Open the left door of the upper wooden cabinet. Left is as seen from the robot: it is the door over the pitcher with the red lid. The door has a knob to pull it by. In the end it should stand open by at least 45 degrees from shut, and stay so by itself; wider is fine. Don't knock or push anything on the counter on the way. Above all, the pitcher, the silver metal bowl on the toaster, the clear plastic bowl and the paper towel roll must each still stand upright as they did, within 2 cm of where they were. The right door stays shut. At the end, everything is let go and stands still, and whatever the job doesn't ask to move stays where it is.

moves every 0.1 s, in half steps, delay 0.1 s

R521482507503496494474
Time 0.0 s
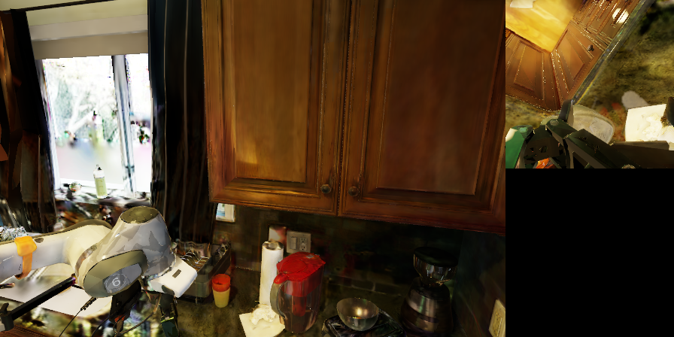C513 R447634406507596527469477592085e361573301

R543466514508492489474
R578438523514484480477
R607416531518478473486
R624404536519476469495
R629402539518474467500
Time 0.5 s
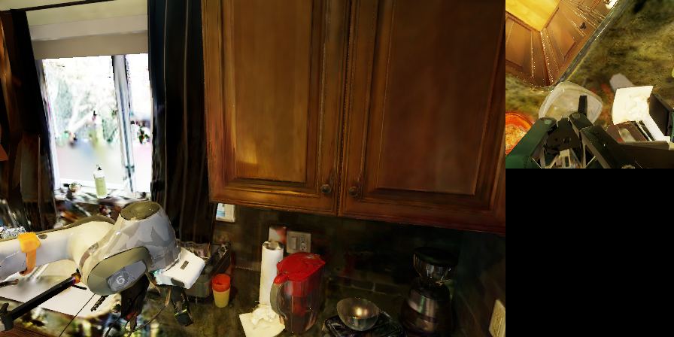C513 R457625409515592535461473588059e363572301

R629402542518474467500
R629402542518472467500
R629400545518472467500
R628400546518472467500
R625400549519472466500
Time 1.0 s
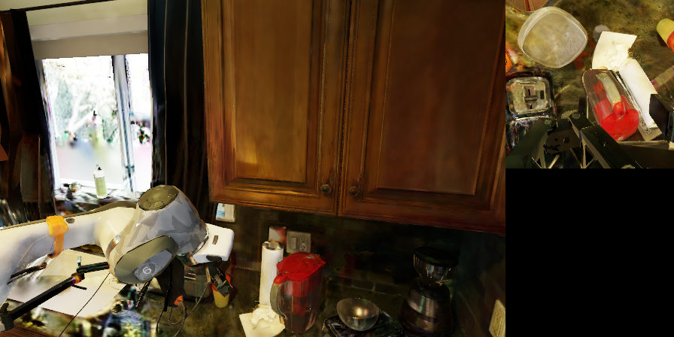C513 R480608415527582550443472577059e372567305

R624398553521472467500
R621398556522470469500
R621396556522470469500
R624396556522470469500
R625394558522472466500
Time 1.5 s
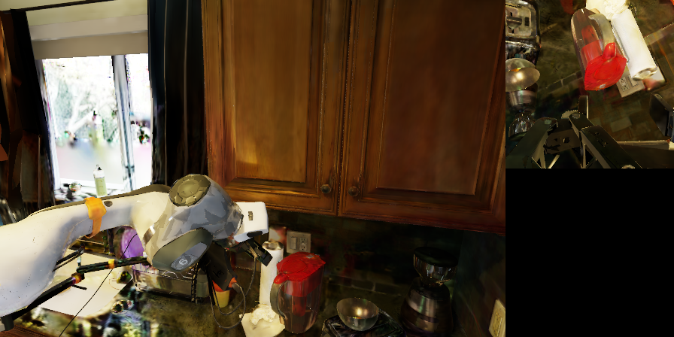C513 R502590422534568565426476563059e386562308

R628394558522472466500
R628392558524472464500
R628392558522472463500
R631390558522474463500
R631388558522474463500
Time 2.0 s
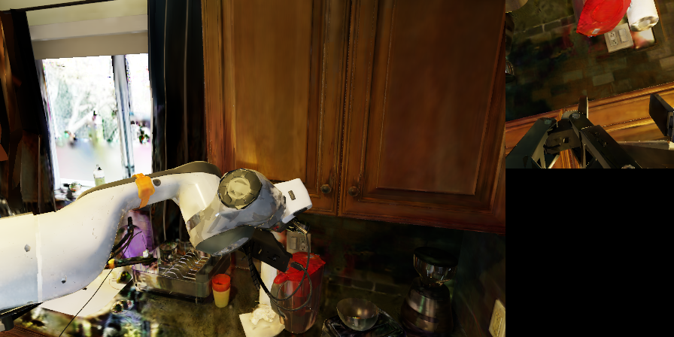C513 R524573428534551579413484548059e402560316

R630388559521472462500
R615400554516474466500
R601410551514478469500
R567436540508484477500
R540456531504490484500
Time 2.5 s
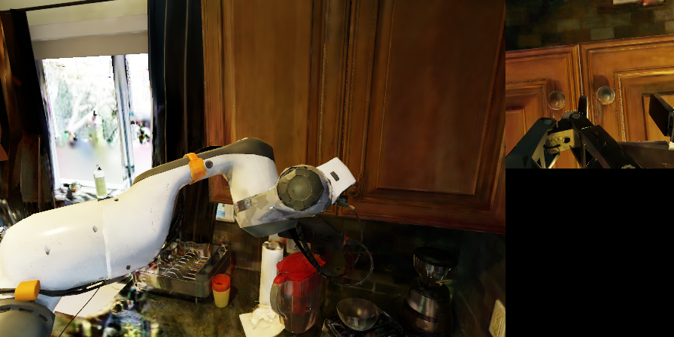C513 R544557435531535589406496535059e417562328

R520472520503492491500
R509476511503494494500
R504480504503494494500
R504484501503496494500
R503488500
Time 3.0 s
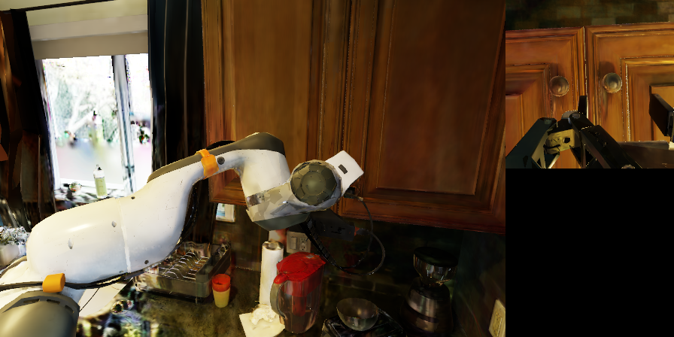C513 R547554438530532590405499532059e422564333

R503494500
hold
hold
hold
hold
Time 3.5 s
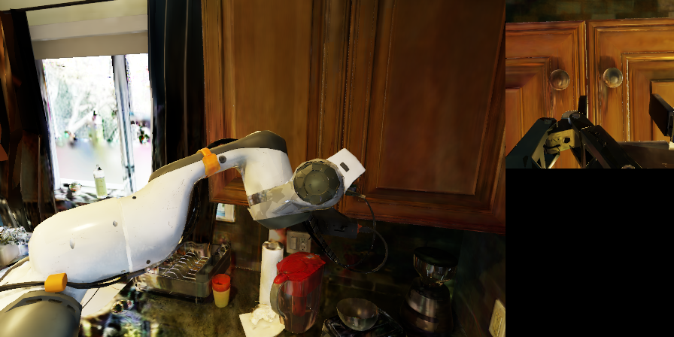C513 R548553438529531590405500531059e423564334

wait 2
R506508528
R512518556500498500500
R517522575
R521526585
R524520582
R522514572
R522506561
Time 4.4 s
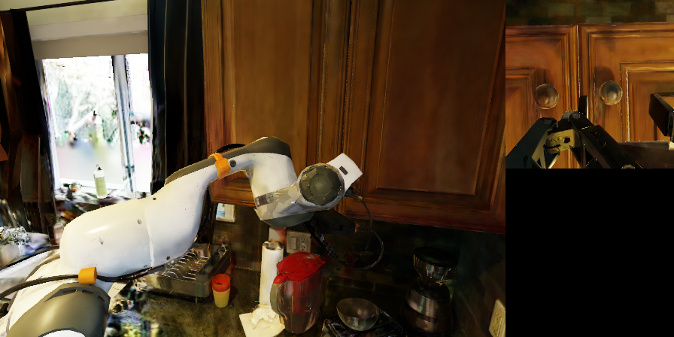C513 R549558450526532591404500528059e428567340

R519500549503504500500
R516498541
R515496534
R512496528
R510496527503506503500
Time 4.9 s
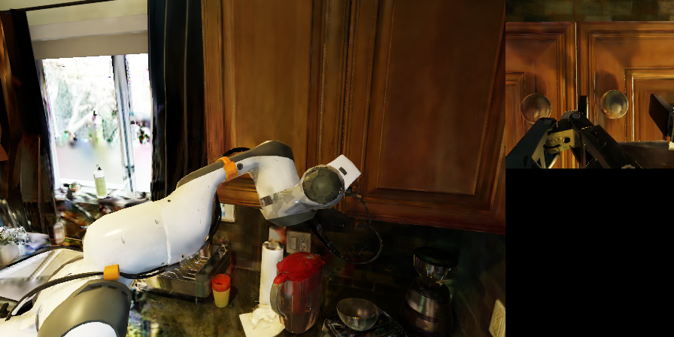C513 R551560457526532591404502527059e432570346

R512496525503506503500
R510496527503506503500
R510496521503506503500
R509494517503506503500
R507494510503506503500
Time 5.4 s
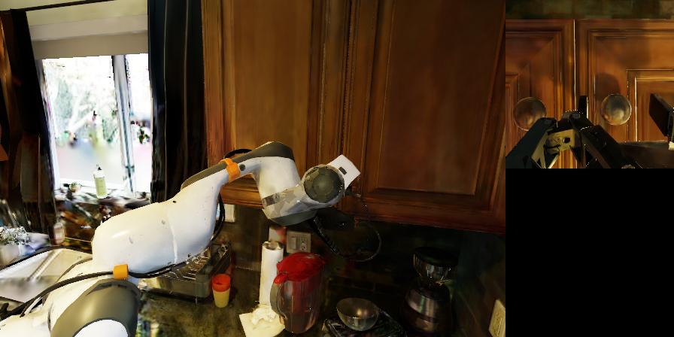C513 R552561461526532591404502526059e434572348

R504492507503506503500
R506492506503506503500
R504492504503506503500
R504494504503506503500
R503498503
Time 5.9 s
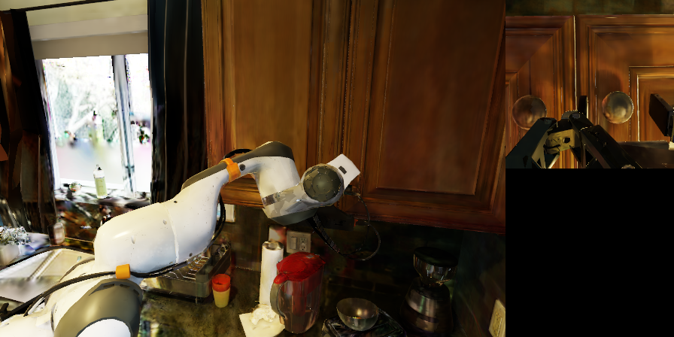C513 R553560462526532591404501527059e434573349

hold
hold
hold
hold
hold
R499502499497500500460
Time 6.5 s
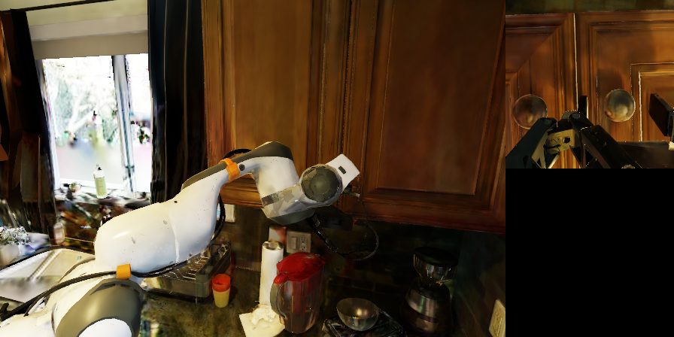C513 R553560462528531591404500529059e434573349

R499502499497500500460
R499502499499500499460
R497500500500498500460
R497500500500498500462
R497500500500498500469
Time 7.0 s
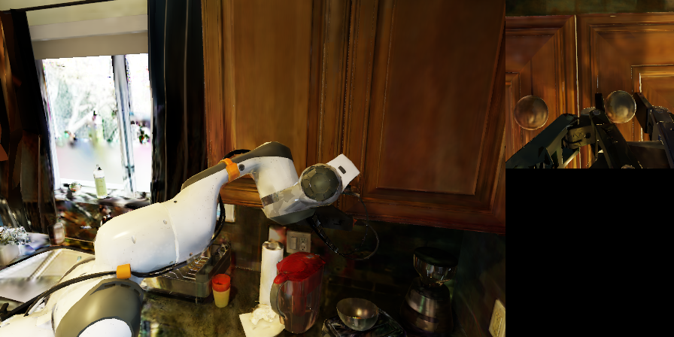C513 R553560462528531591404500529031e434573349

R497500500500498500469
R497500500500498500469
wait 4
R491500486500504500490
R485500469500508500490
R472500442500516500490
R459500419500524500490
R458500417500524500490
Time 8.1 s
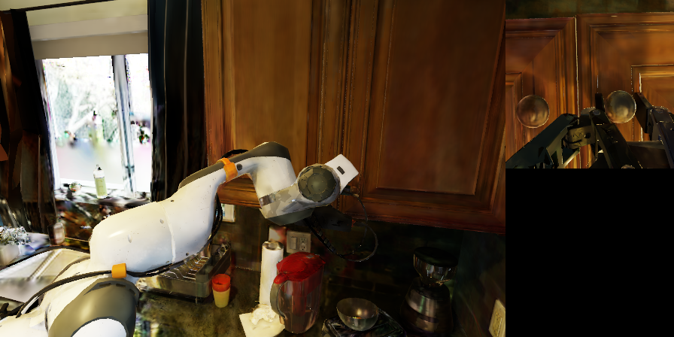C513 R552560460530531590405500532031e432571347

R451500407500528500490
R442500402500530500490
R435500395501532499490
R445500413503526500490
R439500413503526500490
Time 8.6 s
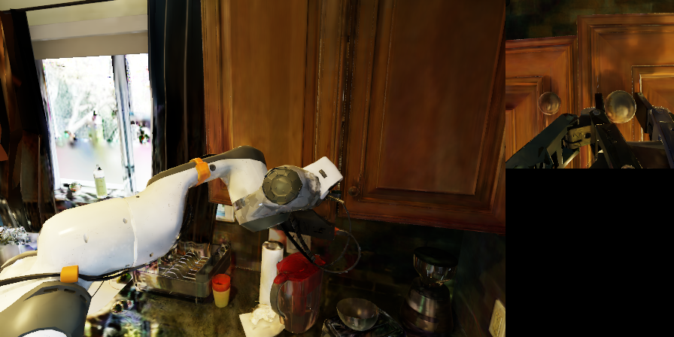C513 R546560447543533584411501546031e419563335

R435500412503526500490
R428500405503530500490
R440500422504524499490
R434498422504524499490
R428498422504526499490
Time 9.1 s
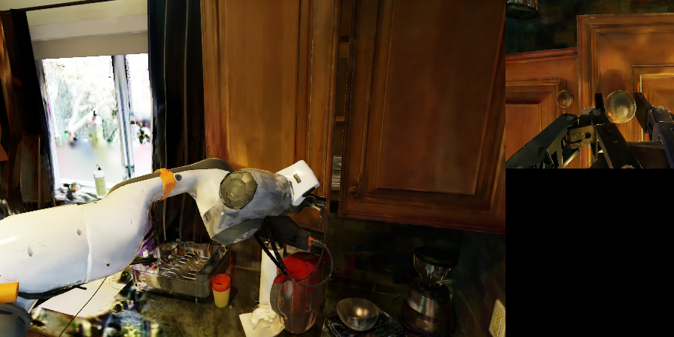C513 R538560436554533577418501557031e409560323

R418498415503528500490
R433498429504524499490
R425498430504524499490
R421498429503526497490
R411498425503528497490
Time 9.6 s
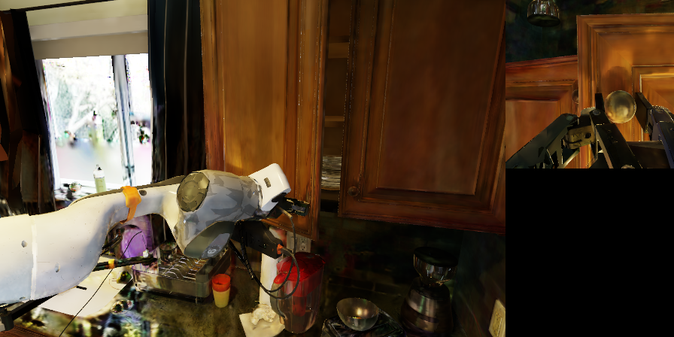C513 R528560425564533569427501568031e396560316

R426498436503522497490
R420498439504524496490
R414498439504526496490
R407498435503528497490
R421498446503524497490
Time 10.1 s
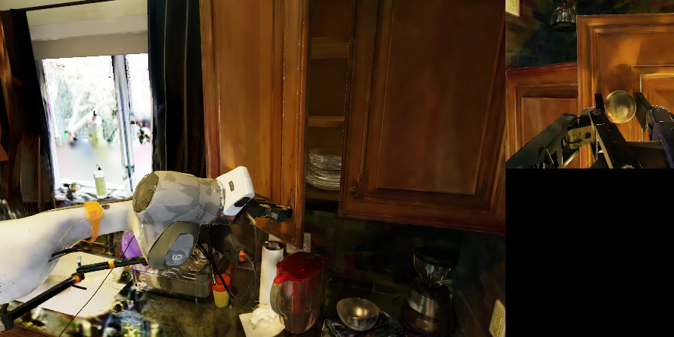C513 R515560415574533558438500579031e376564315

R416498449503524497490
R410498449503526497490
R405498449501528499490
R416498454501524499490
R422498460503522497490
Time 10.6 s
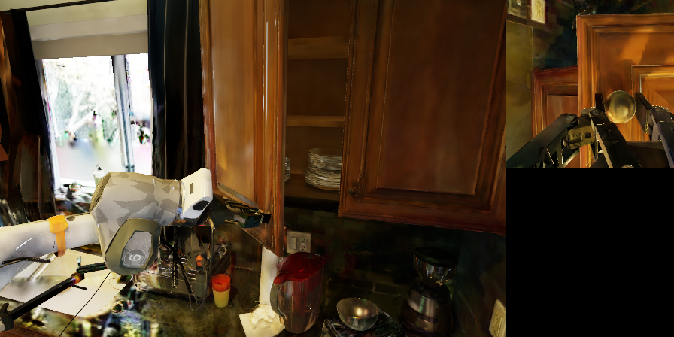C513 R502560407582533547450500587031e357572319

R430496466501518496490
R439496471501516496490
R446496475501514496490
R454496478501512496490
R464496482501510496490
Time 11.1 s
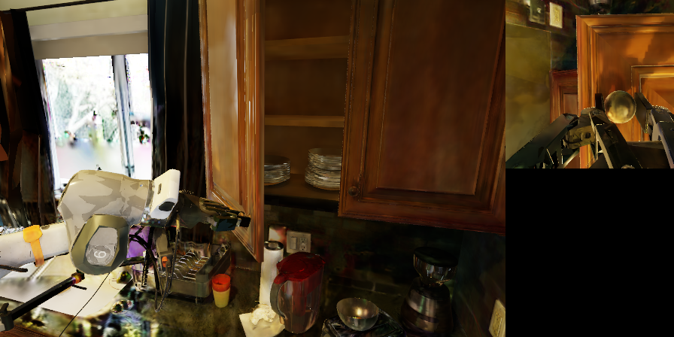C513 R492560403586533539459500591031e345582322

R470496485501508496490
R473496485500508497490
R473496485500508497490
R473496485500508497490
R474496486500508497490
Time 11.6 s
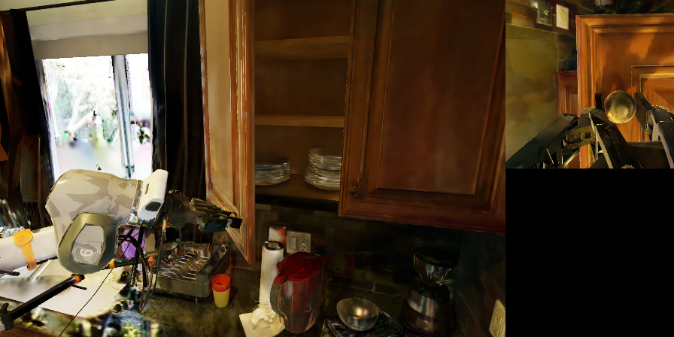C513 R488560402588533535462500593031e340586323

R481496488501506496490
R486496489501504496490
R490496490
R493496490
R493496490
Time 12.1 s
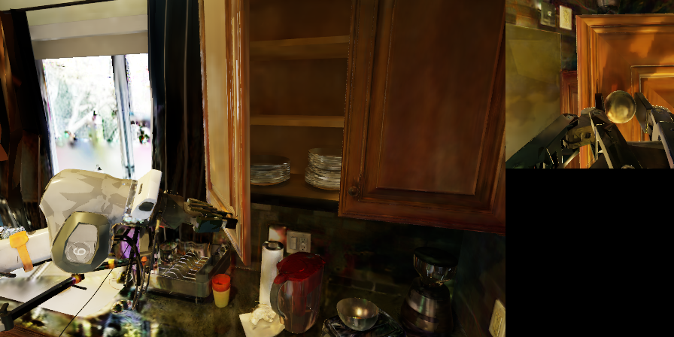C513 R486560401588532534464500593031e338588324

R493496490
R494496492
R496496493
R498496493
R501496493
R503496494
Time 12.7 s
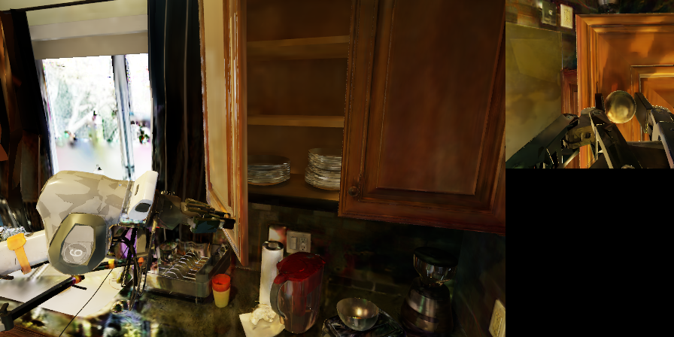C513 R484560401589532533465500594031e337590323

R504496493
R506496494
R506496494
R506496494
R506496494
R506496494
R503496494500502500540
R501496493500502500540
R484490487500502500540
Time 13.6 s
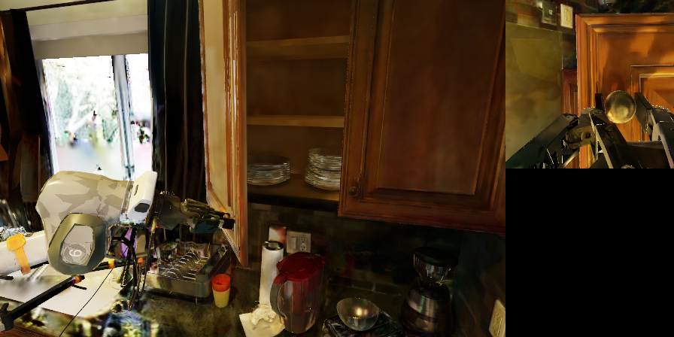C513 R484560400589531533465500594035e337590323

R469492489500500500540
R466498498499500501538
R459506502497498506529
R459516508496498507522
R459520510497496509513
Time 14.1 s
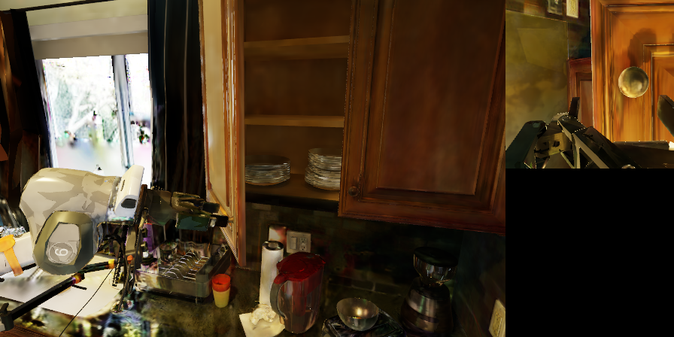C513 R482554396591527532467500594076e335593323

R462522513496496510505
R466524515496496510500
R468524516496496510500
R471524516497496511500
R469524517497494511500
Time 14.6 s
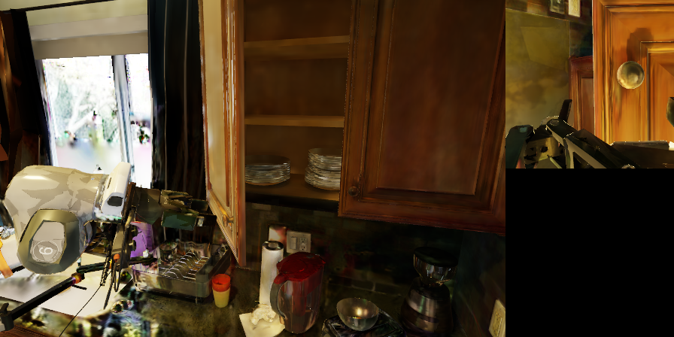C513 R477553394591527531468501595085e332596321

R473526519499494510500
R479526522499494510500
R483530523496496510500
R488530524496496510500
R488530524496496510500
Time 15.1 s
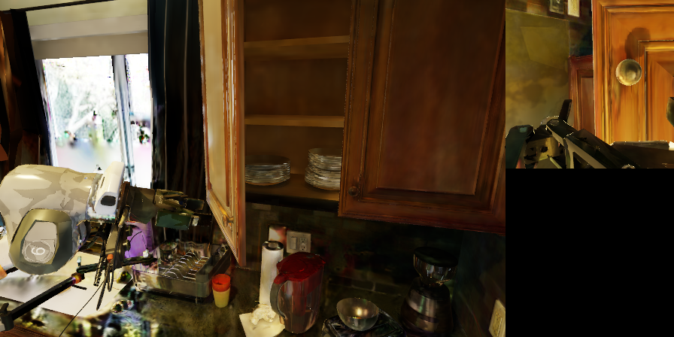C513 R475552393591527531467500594085e332598320

R488530524496496510500
R488524524497496509500
R492516520500496506500
R497508514
R500502508
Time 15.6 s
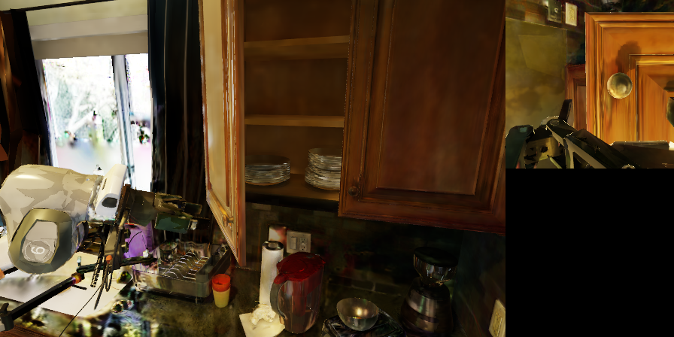C513 R474555395590530532466502594085e331598319

R503502506
R504500504
R503500503
R503498503
R500496503
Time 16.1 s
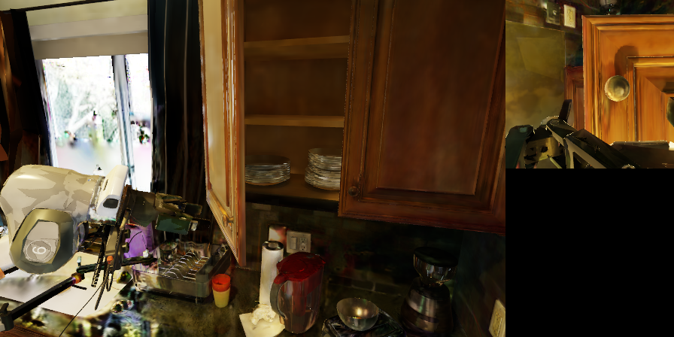C513 R474556396589531533466501594085e332597319

R500496503
R499496501
R499496501
R500496500
R500496500
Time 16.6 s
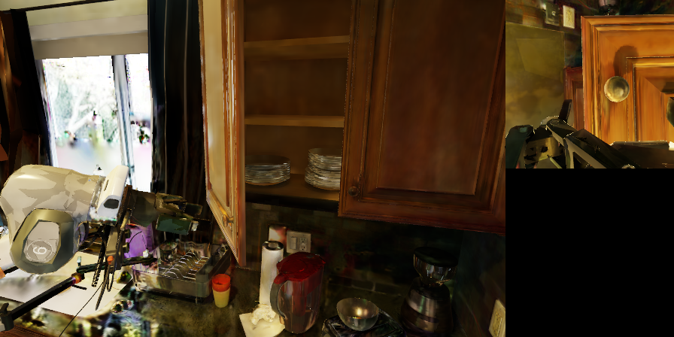C513 R474556396589531533465500594085e332597319

hold
hold
hold
hold
hold
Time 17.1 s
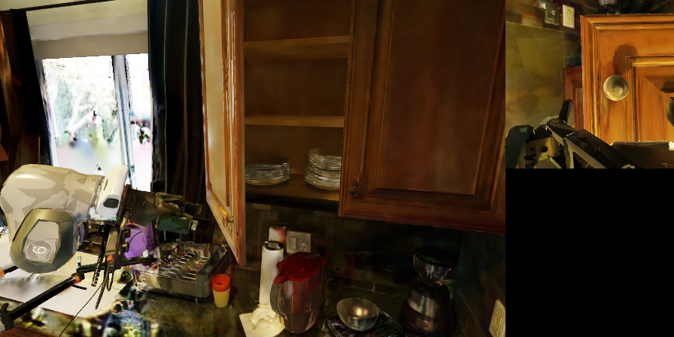C513 R474556396589531533465500594085e332597319

hold
hold
hold
hold
hold
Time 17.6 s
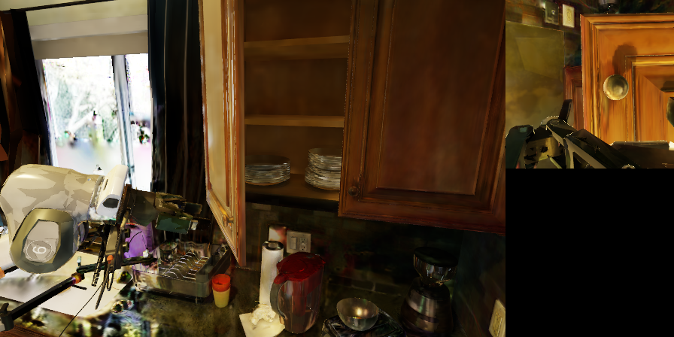C513 R474556396589531533465500594085e332597319

done
